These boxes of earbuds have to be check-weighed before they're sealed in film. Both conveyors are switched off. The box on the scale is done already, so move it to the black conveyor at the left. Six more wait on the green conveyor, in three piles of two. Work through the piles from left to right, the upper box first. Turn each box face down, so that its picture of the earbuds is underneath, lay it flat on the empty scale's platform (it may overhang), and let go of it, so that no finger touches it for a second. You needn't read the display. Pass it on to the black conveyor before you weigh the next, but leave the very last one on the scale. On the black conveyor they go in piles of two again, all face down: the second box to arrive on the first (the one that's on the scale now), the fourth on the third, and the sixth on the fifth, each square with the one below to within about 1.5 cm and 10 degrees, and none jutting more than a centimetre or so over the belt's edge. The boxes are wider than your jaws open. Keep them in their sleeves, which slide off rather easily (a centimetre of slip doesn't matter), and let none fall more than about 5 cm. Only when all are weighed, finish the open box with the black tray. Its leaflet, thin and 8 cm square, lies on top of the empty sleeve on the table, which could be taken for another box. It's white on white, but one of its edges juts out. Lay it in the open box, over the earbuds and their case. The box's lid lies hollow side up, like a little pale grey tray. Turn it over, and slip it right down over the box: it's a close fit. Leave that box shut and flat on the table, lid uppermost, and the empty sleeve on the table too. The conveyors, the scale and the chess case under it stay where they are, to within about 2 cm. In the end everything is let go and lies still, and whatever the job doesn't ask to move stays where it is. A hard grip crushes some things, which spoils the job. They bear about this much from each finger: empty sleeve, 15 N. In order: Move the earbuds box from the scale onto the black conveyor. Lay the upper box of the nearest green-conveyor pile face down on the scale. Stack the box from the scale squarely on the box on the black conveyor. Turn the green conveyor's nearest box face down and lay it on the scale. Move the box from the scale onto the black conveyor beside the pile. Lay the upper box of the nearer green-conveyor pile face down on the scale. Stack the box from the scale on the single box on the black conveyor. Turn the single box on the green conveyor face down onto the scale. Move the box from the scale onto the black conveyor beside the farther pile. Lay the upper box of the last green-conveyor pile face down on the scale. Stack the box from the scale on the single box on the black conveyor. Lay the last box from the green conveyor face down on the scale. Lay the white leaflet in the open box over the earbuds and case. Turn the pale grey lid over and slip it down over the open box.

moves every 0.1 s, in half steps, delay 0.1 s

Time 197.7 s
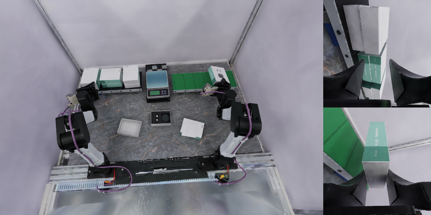C560 R588700418487506599532406510036 L396700411466525591500404527053

R447476489504510526490 L543488457491522513495
R433476488504510530490 L547500451487526515500
R444478490507506522490 L541500460489522513500
R450480491504508524490 L545494459491524513500
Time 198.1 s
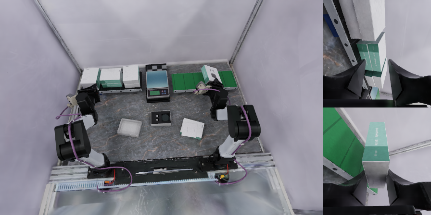C560 R576698417487506599543411511036 L401696405472525593508404528048

R452482491504510526490 L549498457489526515500
R436476492504510530490 L557500447487528515500
R444470494508508525490 L547498457491524513500
R446464499508508527490 L547500457491524513493
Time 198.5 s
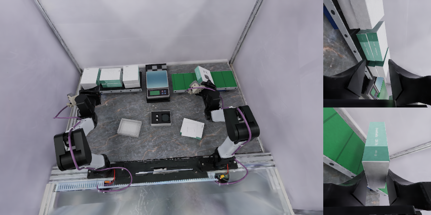C560 R565699415487508599553416514036 L407694400479525594518406529048

R448458505510512527490 L547506455487524513493
R431450508512512531490 L555510447485526515495
R435446510514508529490 L549504453489524511500
R465454510510510565490 L556502443489528515500
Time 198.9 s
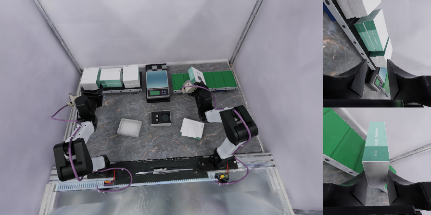C560 R554699414488509599562423515036 L413692395487527595528408529042

R501466510502512598490 L562508436485532519500
R513472511500512596490 L558512442483528515500
R513466511501512614490 L562508436485532517494
R505462512500508628490 L564512434481534519494
